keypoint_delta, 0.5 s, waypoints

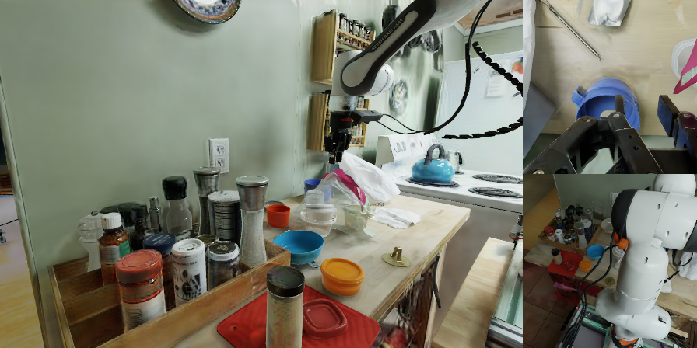R 264 123 887, -3 99 12, -76 5 -65, 37. Camera 303, 0 19 98, 100 -1 0

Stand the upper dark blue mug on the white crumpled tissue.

R425559556494495515505499517
